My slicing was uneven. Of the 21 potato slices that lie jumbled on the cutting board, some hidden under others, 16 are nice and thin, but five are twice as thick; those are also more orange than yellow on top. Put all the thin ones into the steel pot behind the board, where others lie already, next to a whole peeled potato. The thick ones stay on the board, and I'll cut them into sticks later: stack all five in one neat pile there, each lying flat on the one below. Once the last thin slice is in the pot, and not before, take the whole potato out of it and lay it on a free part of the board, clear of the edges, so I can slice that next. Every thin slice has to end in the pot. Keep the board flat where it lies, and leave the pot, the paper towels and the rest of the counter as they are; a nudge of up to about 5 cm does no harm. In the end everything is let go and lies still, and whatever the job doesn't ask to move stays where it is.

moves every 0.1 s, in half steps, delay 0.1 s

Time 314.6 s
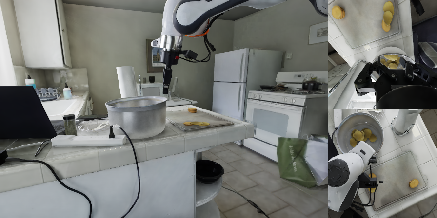C512 R506522432486598511500511401071e622449369

R591530503489500494500
R583542504489500496500
R576550505490502498500
R567554504490502498500
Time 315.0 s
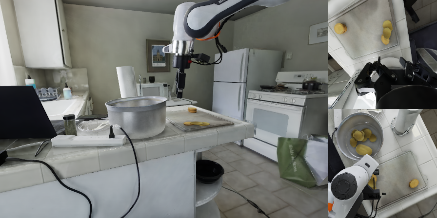C512 R521528433492599508499508400071e628445367

R563560505491502497500
R557562506491502497500
R551558505492502499500
R535538505492500501500
